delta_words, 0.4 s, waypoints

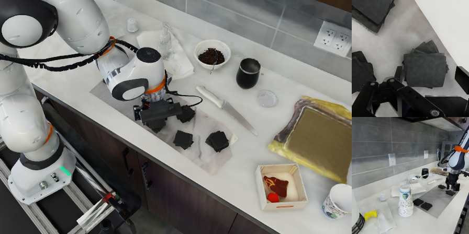R -78 1019 682, 0 100 0, -96 0 -27, 76. Camera 1043, 0 82 57, 100 0 0

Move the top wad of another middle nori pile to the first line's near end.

R right 1 down 1 away 2 tipaway 0
